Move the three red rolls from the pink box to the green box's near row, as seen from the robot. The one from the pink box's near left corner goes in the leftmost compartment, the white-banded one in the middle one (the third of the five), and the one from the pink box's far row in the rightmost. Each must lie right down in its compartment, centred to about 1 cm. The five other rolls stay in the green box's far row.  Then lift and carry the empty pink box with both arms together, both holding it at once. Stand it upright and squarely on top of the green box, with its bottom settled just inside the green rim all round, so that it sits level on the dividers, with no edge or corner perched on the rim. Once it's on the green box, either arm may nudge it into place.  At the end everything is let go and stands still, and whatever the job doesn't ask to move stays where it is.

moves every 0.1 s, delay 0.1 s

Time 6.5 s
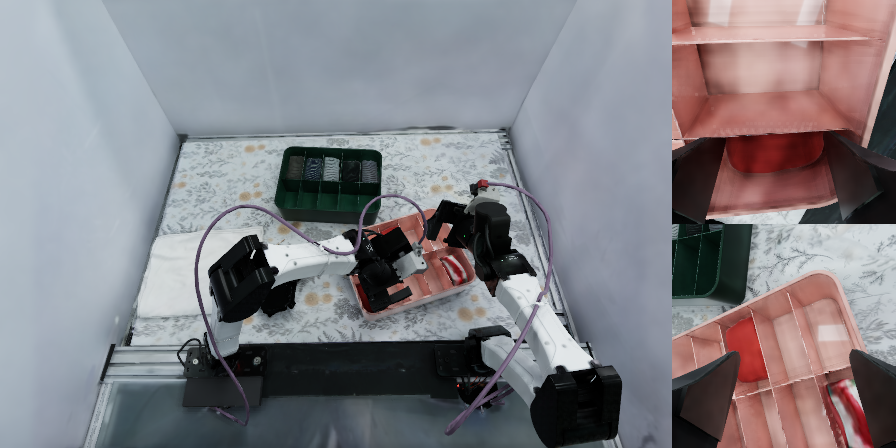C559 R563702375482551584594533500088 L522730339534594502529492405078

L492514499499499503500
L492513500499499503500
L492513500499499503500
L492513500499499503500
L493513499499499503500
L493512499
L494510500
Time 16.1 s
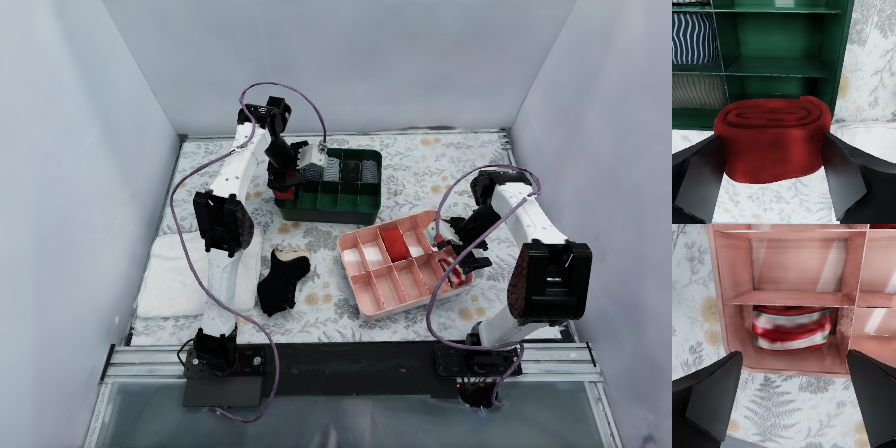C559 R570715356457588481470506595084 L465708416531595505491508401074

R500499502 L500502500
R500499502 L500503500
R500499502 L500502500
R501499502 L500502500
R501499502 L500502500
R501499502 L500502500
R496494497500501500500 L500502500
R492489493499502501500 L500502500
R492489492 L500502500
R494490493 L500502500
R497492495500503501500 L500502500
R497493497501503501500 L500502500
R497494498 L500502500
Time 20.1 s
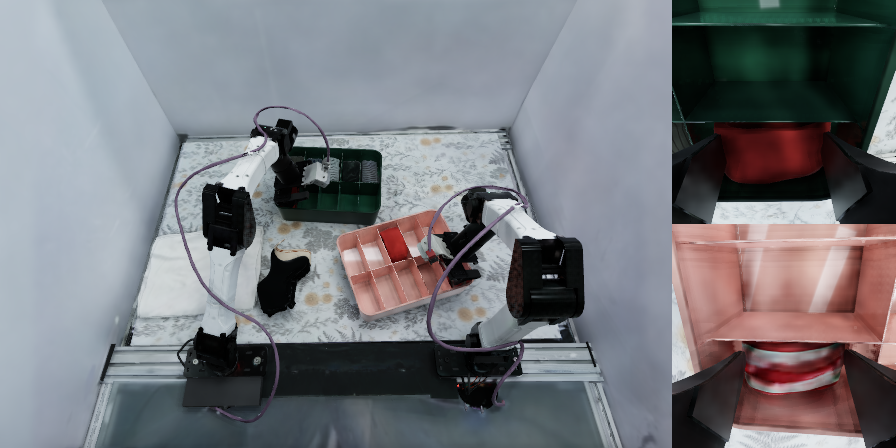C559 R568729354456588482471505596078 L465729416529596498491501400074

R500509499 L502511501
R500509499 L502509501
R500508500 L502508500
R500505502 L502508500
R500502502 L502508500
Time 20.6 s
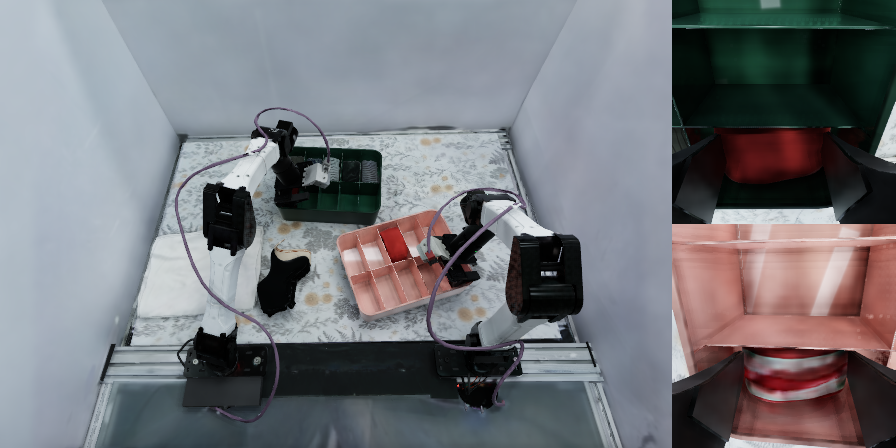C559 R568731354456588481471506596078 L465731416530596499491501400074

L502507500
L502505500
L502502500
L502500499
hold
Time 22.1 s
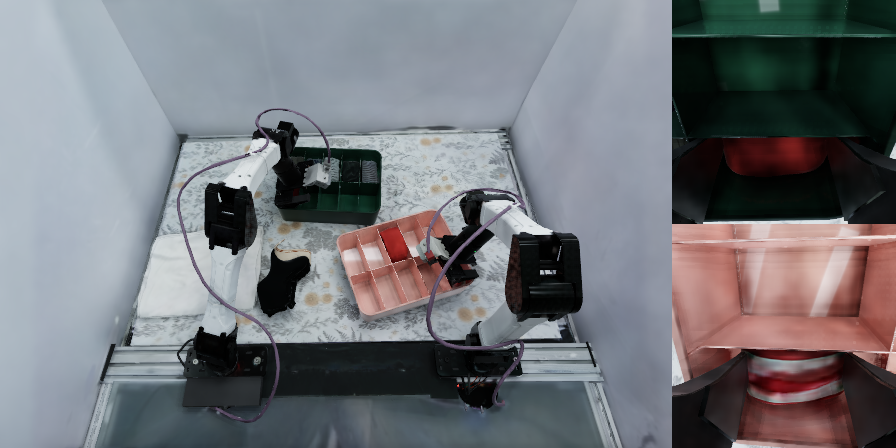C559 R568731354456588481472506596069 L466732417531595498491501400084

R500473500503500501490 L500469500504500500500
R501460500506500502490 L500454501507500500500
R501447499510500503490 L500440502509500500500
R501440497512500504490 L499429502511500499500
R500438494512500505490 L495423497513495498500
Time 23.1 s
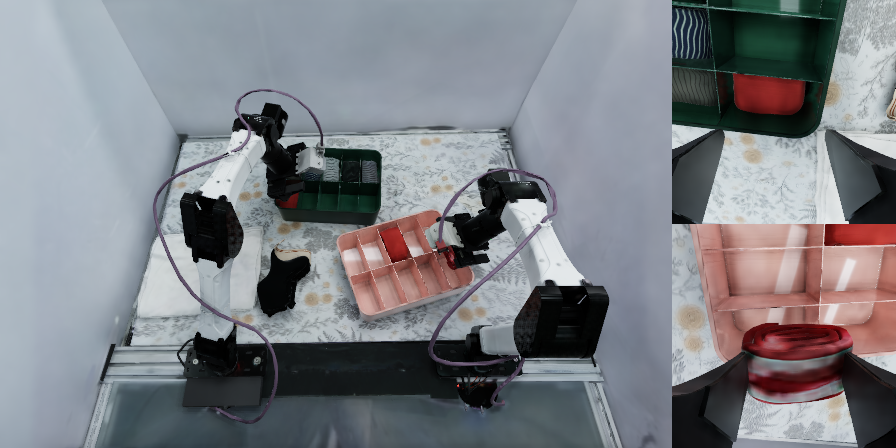C559 R565703358452588503472482594069 L463708409534593511503511401085

R467483515504506503490 L483486501509480495460
R462487522504508502490 L483484499509479494460
R471488524505508502490 L488480503510483495485
R473489530506510502490 L488479504510483495489
R473490533506510501490 L487481502509482495500
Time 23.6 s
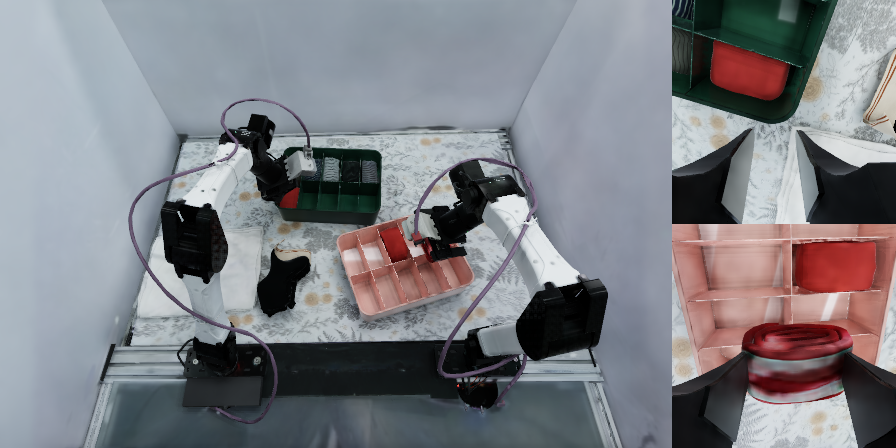C559 R552702361450586504475482595069 L459708406536591520522513403033

R467489537507510500490 L484484498508480495500
R472489533508508500490 L486483500508483496500
R474489534508510500490 L486481502509482496500
R474488535509510500490 L486482502509482496500
R468487540509510500490 L483485498508480496500
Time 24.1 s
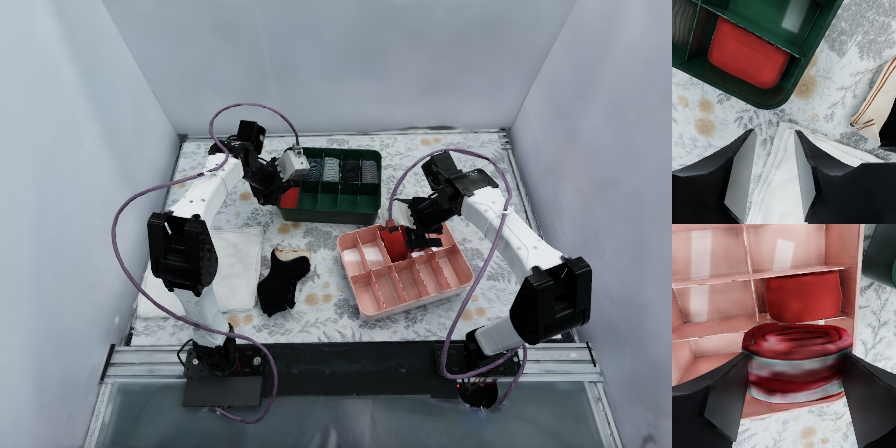C559 R540702369450586508481481596069 L456708402537589528539512409033

R472488535509508500490 L484485501508482497500
R473488536509510500490 L484484502509482497500
R472486537509510500490 L484484503509481497500
R466485541510510501490 L481485500509479496500
R472485536510509501490 L483484503509482497500
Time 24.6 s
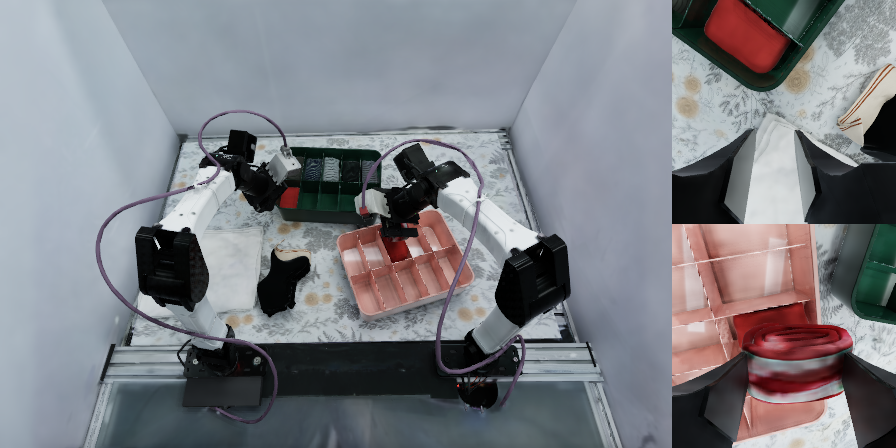C559 R527703379451586512486478597069 L452708397535586536556511418033

R473486535510509501490 L483484503509482497500
R472484536510510501490 L483484503509481497500
R465483541511510502490 L481487500508479497500
R471484536510509502490 L483486502508482498500
R472485535510509502490 L483484503509481497500
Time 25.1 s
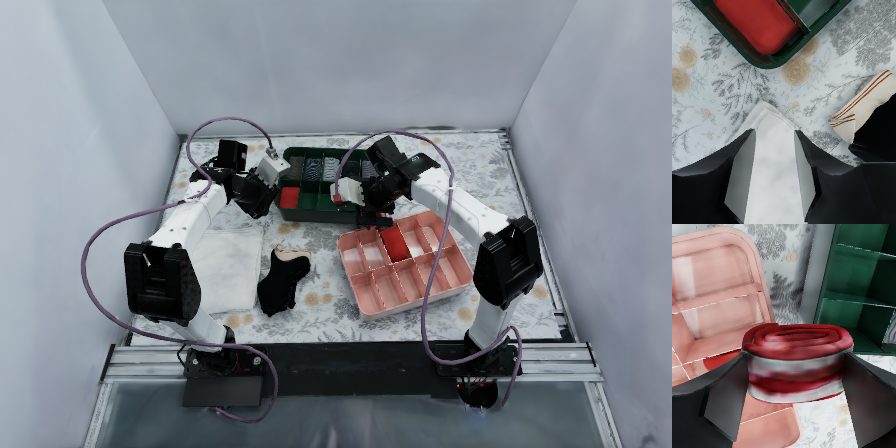C559 R514704387452586518492475597069 L448707394532584544570510429033

R471483536510509501490 L483485502509480497500
R464481541511509502490 L481487499508478496500
R470483535510508502490 L483485502508481498500
R472485533509509502490 L482485503509481497500
R473484534509510501490 L482486502508481497500
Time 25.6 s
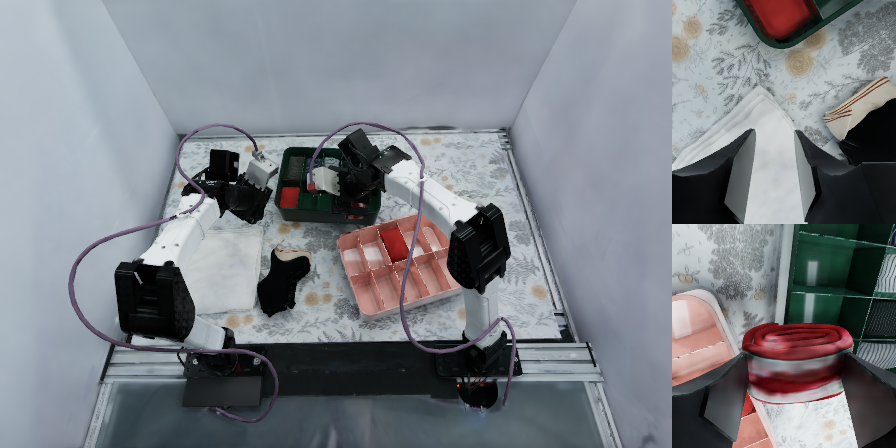C559 R502705396454585523497472596069 L445706391528581551581508442033

R467482539510510502490 L479488499508479497500
R474484532508508501490 L482486502508482498500
R480495529506508500490 L482486502509481498500
R485502530505508499490 L481486501509479497500
R483507535506508500490 L478488498508477496500
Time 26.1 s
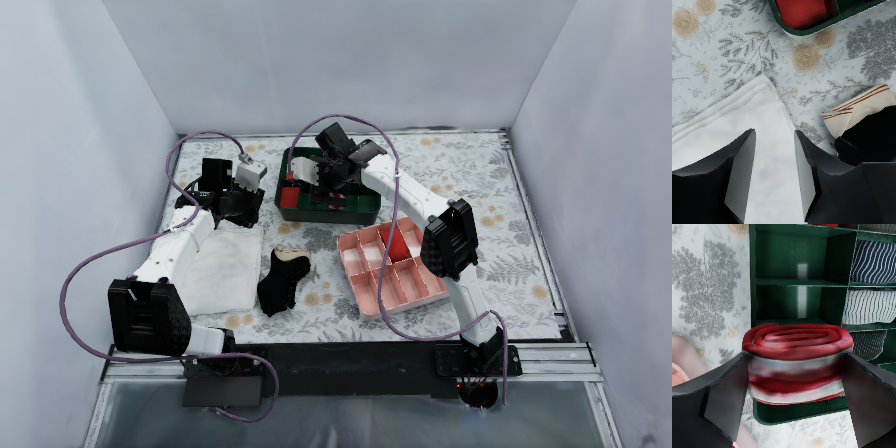C559 R490706406454584530503468595069 L441706387523579557590505457033

R489503528506507500490 L475486495509473495500
R496495517506505500490 L473485493510470494500
R502485510506504500490 L471486490510468494500
R502476511507504502490 L470485490510466493500
R501476511507504502490 L469486491509467494500
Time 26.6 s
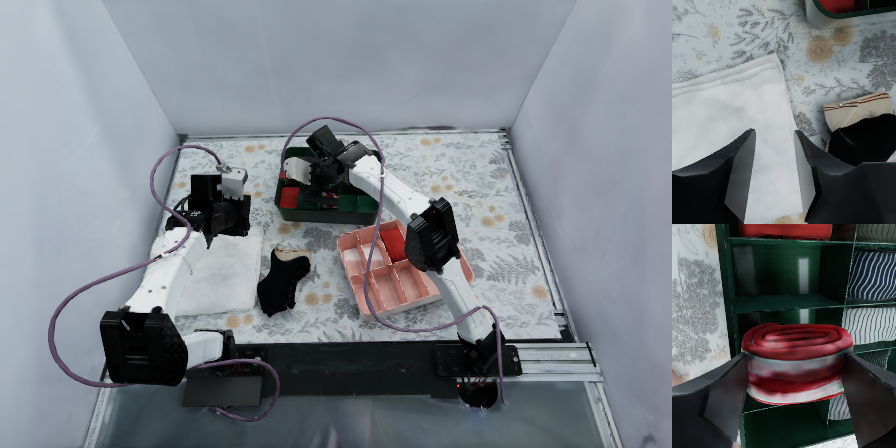C559 R487713411456585530505469595069 L435705380512576564599498484033

R501475511507504502490 L471487493508469494500
R501478510507503502490 L474489494508473495500
R502485506505502501490 L477490495507477497500
R502491503503501501490 L479491496506480498500
R501492502 L481491497505483499500
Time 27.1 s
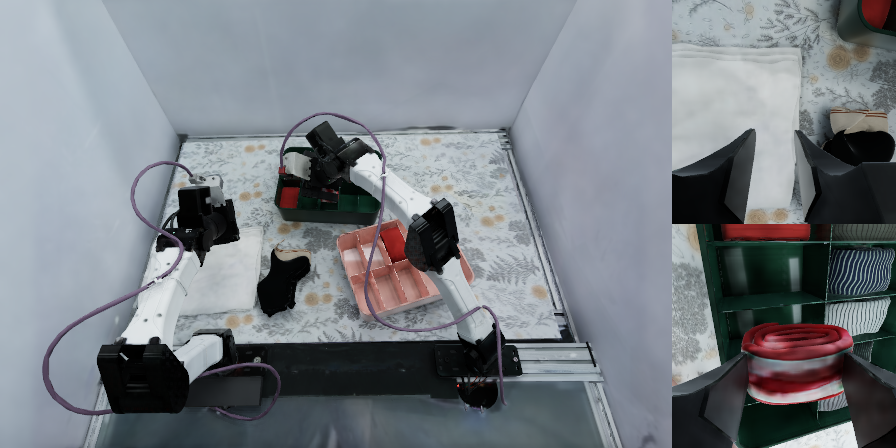C559 R488709413457583535508465593069 L429703375500572569599490510033

R500492501 L481493497505484499500
R500493501 L482494495504485500500
R500496500 L482494495504485500500
L483493496504487500500
R500503500 L485494498503489501500
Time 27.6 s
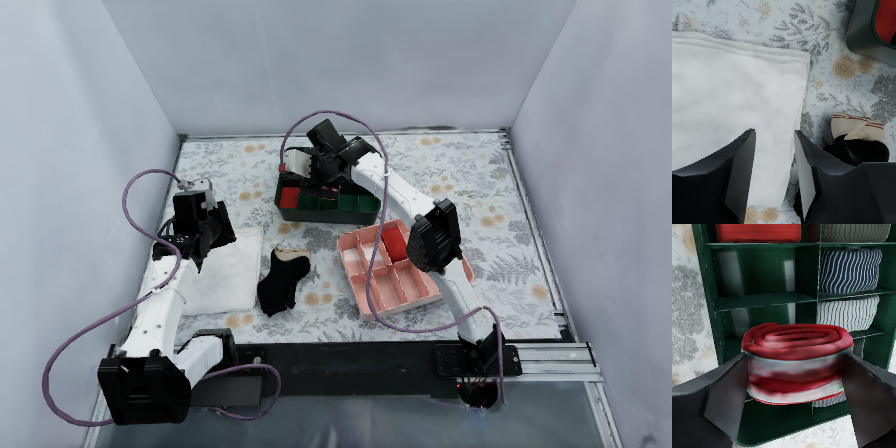C559 R487706413456582537509463592069 L426702373495571571597487520033

R500504500 L486496499502491502500
R500503500 L489496500502493502500
R500503500 L489496501502494503500
R500503500 L489496501502494503500
R499503499 L489496501502494503500
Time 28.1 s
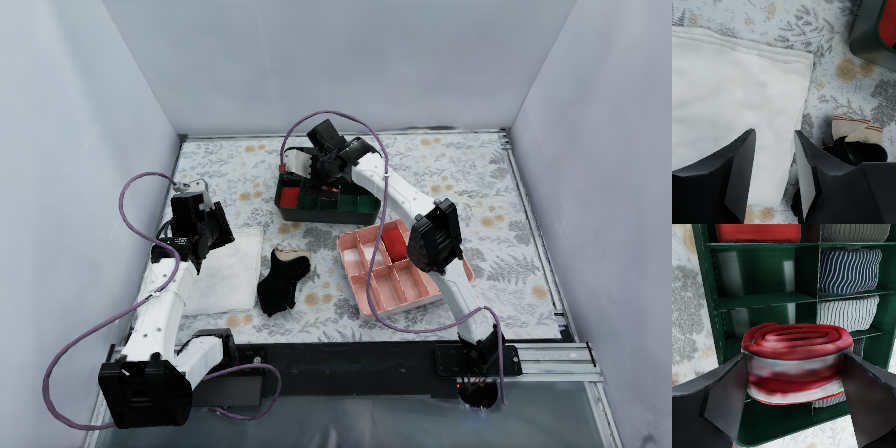C559 R487706413456582537509463592069 L425702373493571570596486523033

R499503499 L490496501502494502500
R499503499 L493496501502496502500
R500503500 L496497501
R500502500 L499497502
R499503500 L500498502
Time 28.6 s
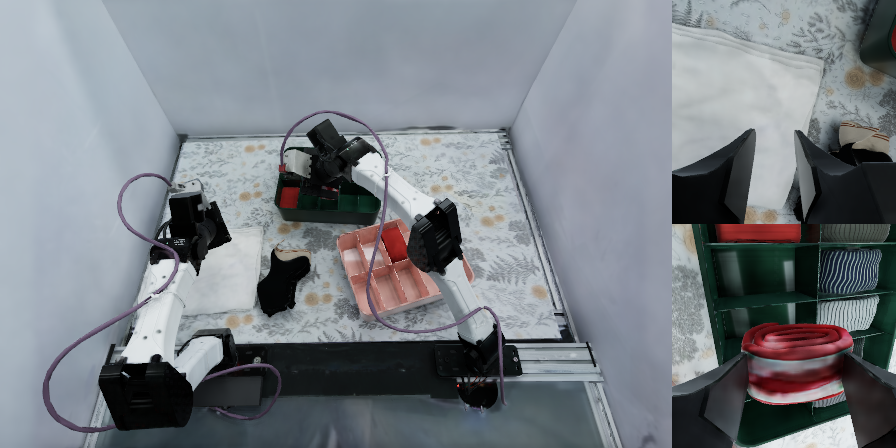C559 R487706413456582537509463592069 L422702373488570571595488528033

R499502499 L501499502
R499502499 L501499502
R500502500 L501499502
R500502500 L501499502
R500502500 L501499502
R499502500 L501499502
R499502500 L501499501
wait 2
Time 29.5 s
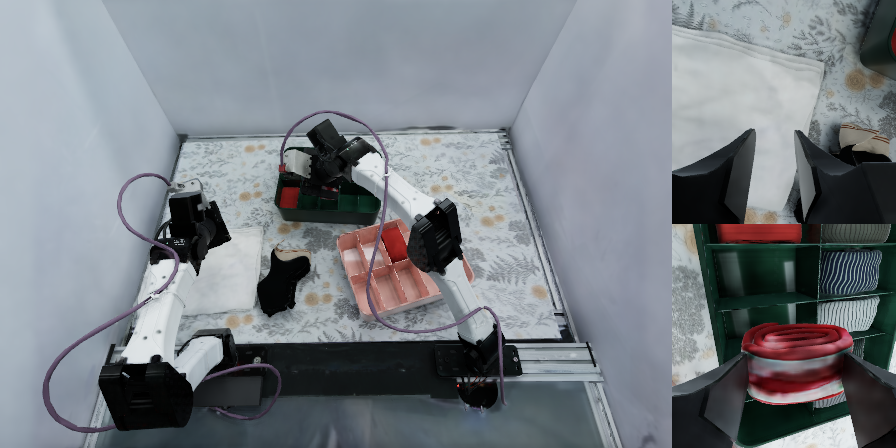C559 R487706413456582537509463592069 L422701373488569571595488528033

hold
R500506500498500500490
R500510500496499501490
R500514499493499502490
R499516499492499503490
R501517500491499505490
R503518502490500506490
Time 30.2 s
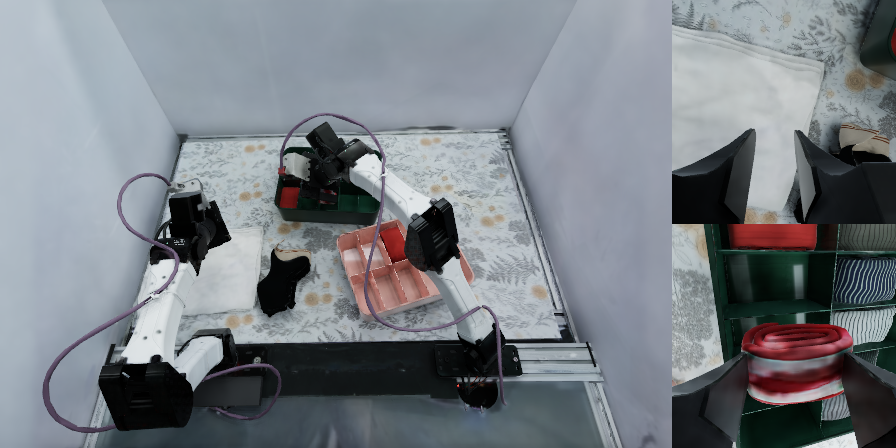C559 R486712412453583531507469595069 L422701373488569571595488528033

R504520502489500507490
R503524502488500507490
R502527502488499507490
R501528501488499508490
R499519501491499506490
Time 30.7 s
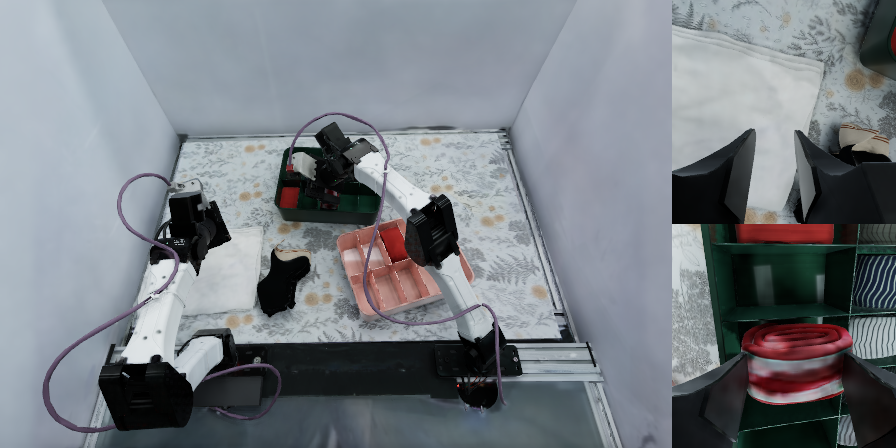C559 R487720413446582519508483598069 L422701373488569571595488528033

R499516501492499507490
R499515500492499506490
R500514501492500506490
R501510502494500505490
R502508502495500504490
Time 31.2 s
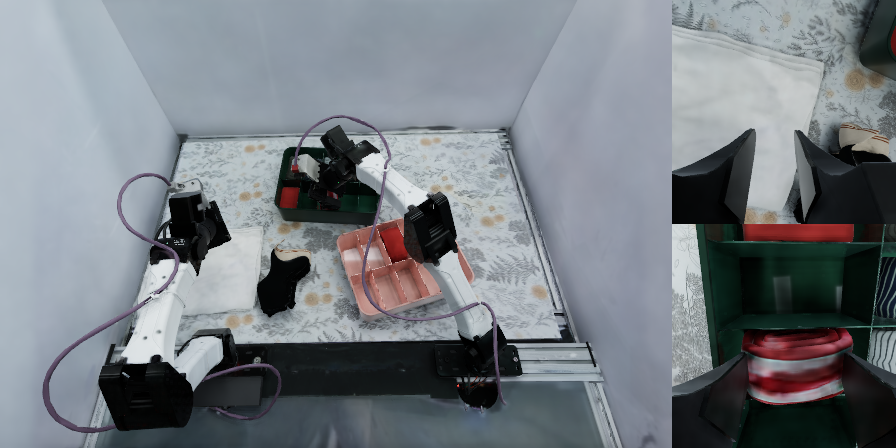C559 R487725413442581512508491599069 L422701373488569571595488528033

R502506502496500504490
R502507503495500504490
R502509503495501505490
R502510503495501504490
R502507502496501504490
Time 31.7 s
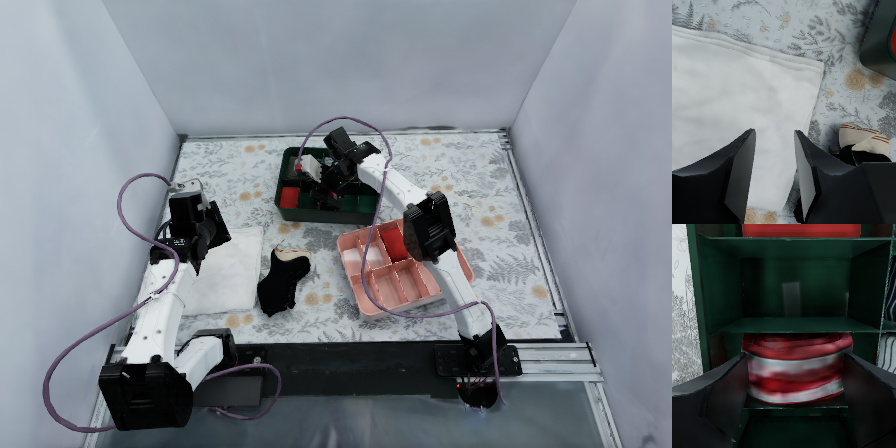C559 R487727414439579509508495600069 L422701373488569571595488528033

R502506500496500502490
R502506499497500502490
R502506499497500501490
R502503499
R502502499
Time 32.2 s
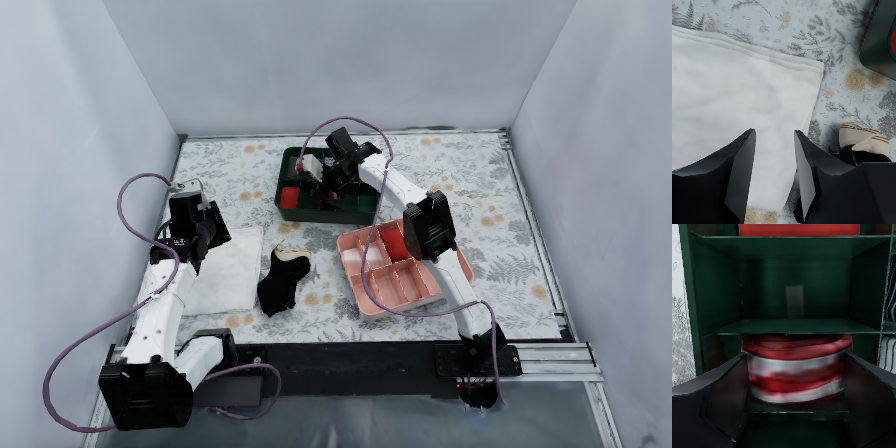C559 R487728414438578508508496600069 L422701373488569571595488528033

R502502500
R502503500
R501503499
R501502500
hold
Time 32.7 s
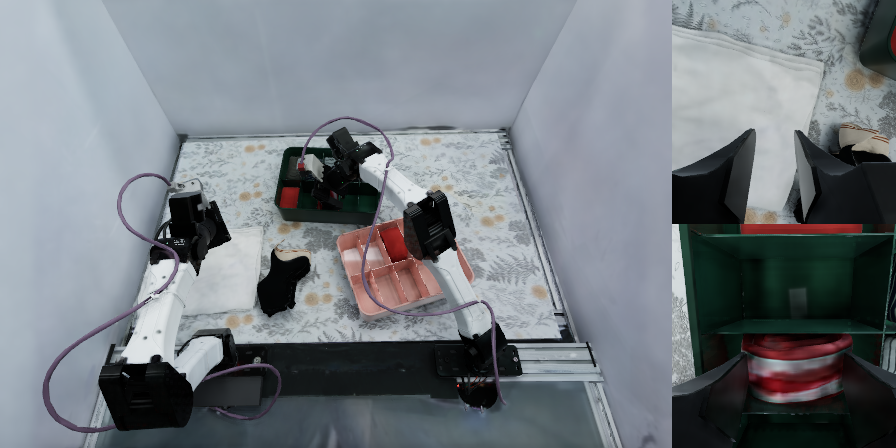C559 R487729414437577507508498600069 L422701373488569571595488528033

hold
hold
hold
hold
hold
R501498500500500500514
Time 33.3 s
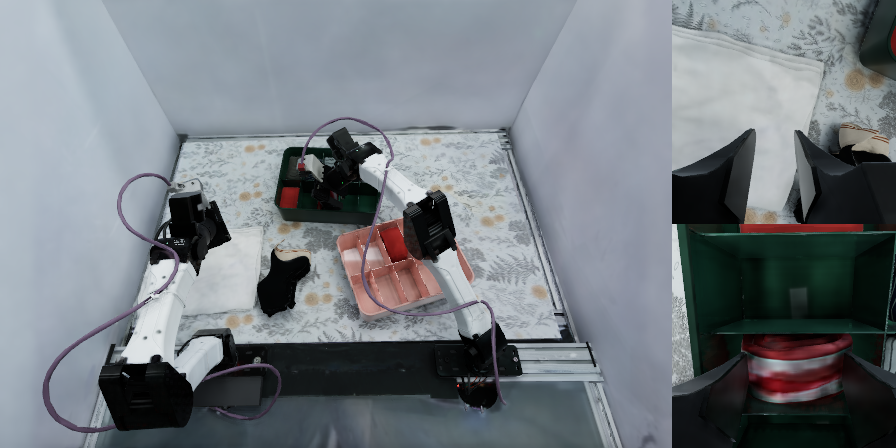C559 R487729414437578507508498600069 L422701373488569571595488528033

R501498500500500500511
R501499500500500500509
hold
R499500498
R499500498
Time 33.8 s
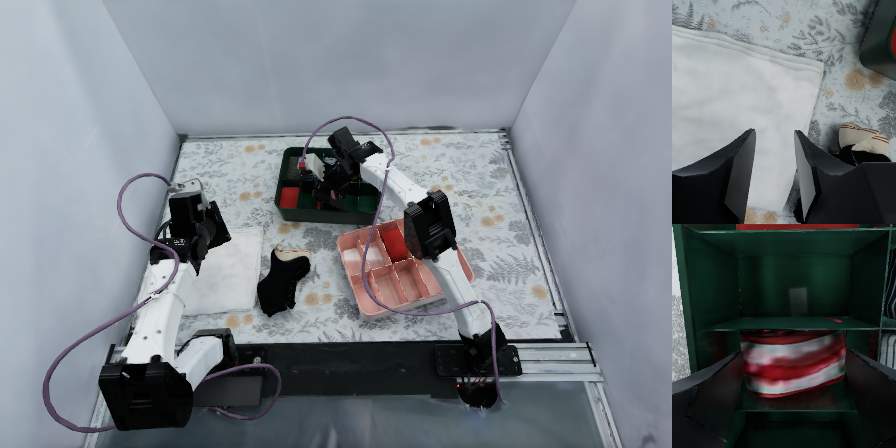C559 R488729414437578507509498600080 L422701373488569571595488528033

R499500498
hold
R499492498502500500500
R499483498505500499500
R499469498508500499500
R499454500512500499500
R500441500516500499500
R499434499518499499500
R508437489517497497500
R518444482515495495500
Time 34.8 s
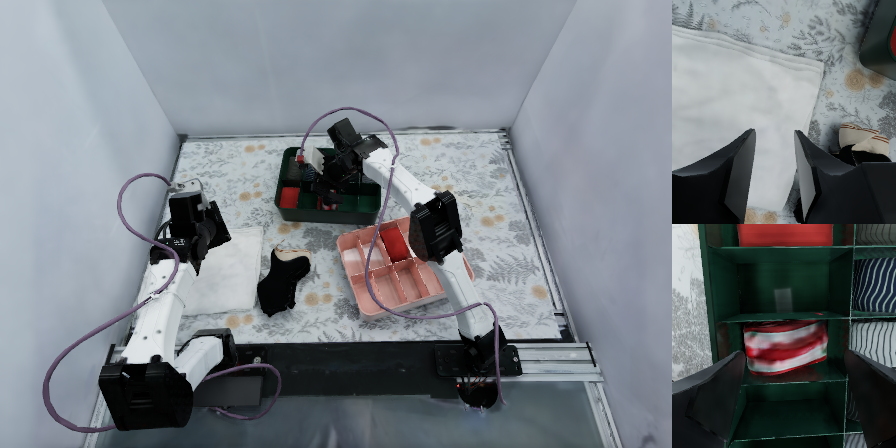C559 R488712413438576517509485598080 L422701373488569571595488528033

R531464474510494492500
R536478472507492491500
R539491470504491490500
R530497479503493491500
R532499479503493491506
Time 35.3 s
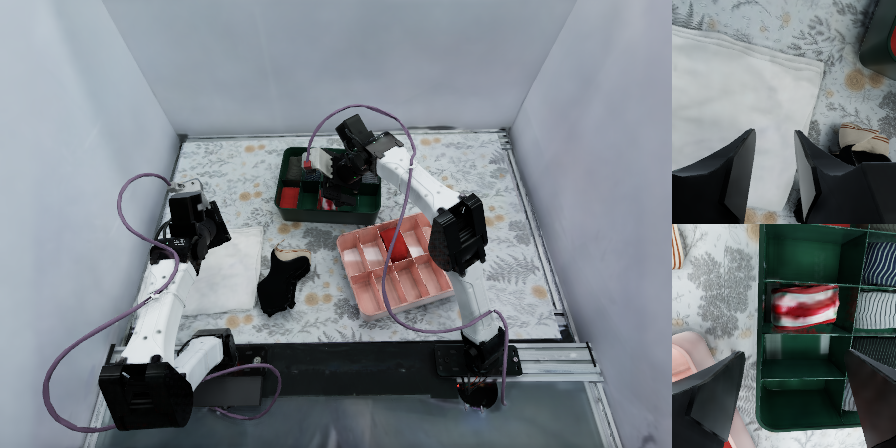C559 R498706402443581514499482598080 L422701373488569571595488528033

R536498479503493491506
R543498473502492490505
R535493480503493493500
R535492479503493493500
R536496476502492492500
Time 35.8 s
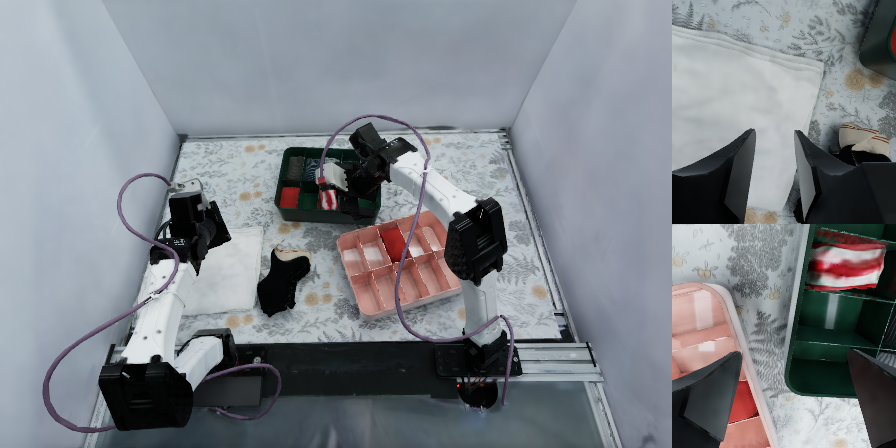C559 R508706394447584509491484598085 L422701373488569571595488528033

R542501470500491490500
R535500476501493492500
R536499476501493492500
R537500475501492491500
R540503471500491490500
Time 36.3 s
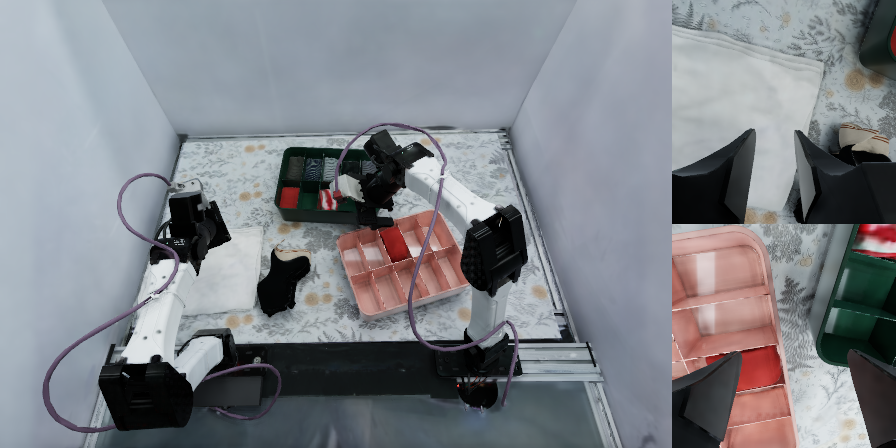C559 R519707384453588503483487598085 L422701373488569571595488528033

R536502475500492491500
R530507480500493492500
R523512485500494494500
R520516487500495494500
R518515490501496495500
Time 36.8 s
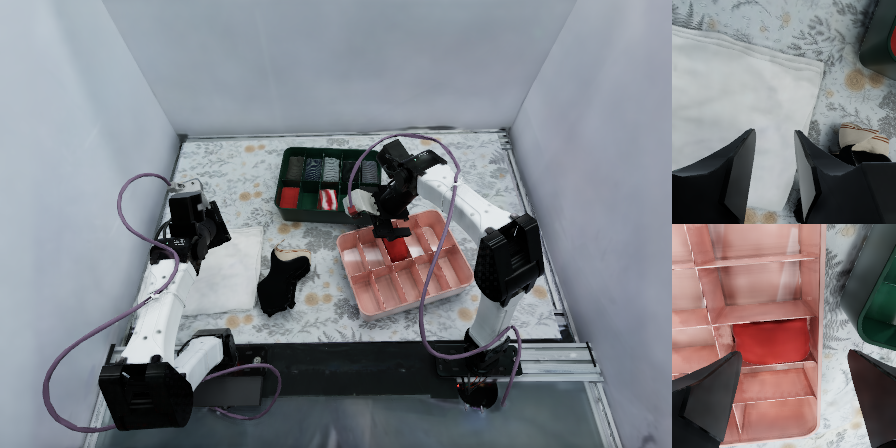C559 R527710376459591497476492597085 L422701373488569571595488528033

R515510494503497496500
R512506497504497497500
R511505498504497497500
R510505498504497497500
R511507498503498497500
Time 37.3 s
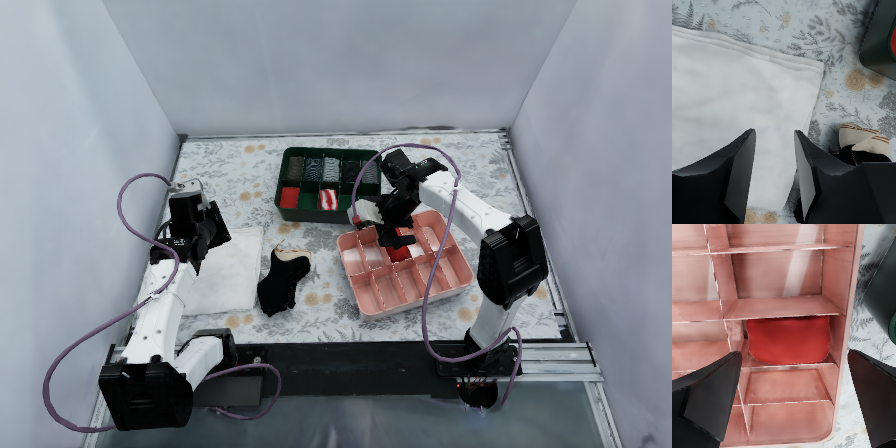C559 R530714374461592495473494596085 L422701373488569571595488528033

R511505498503498498500
R509503500503498498500
R508501501504498498500
R506499501504498498500
R507499500503498498500
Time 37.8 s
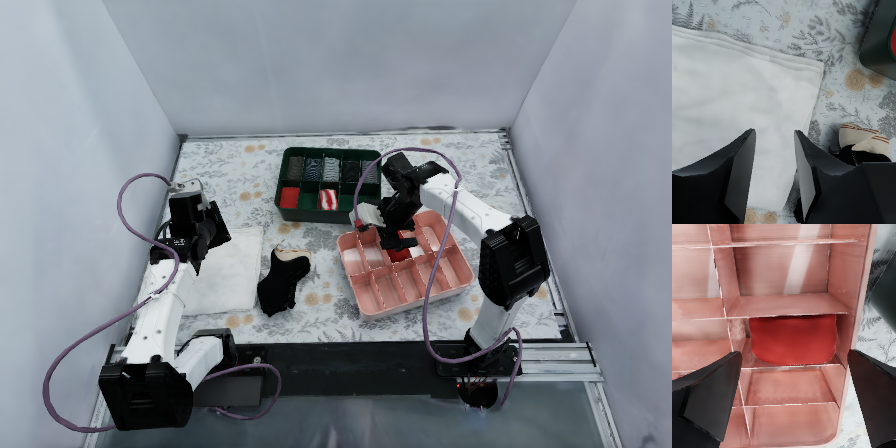C559 R531715374462592496473493596085 L422701373488569571595488528033

R507499499503498498500
R506500499502499498500
R504500500
R502501501
hold
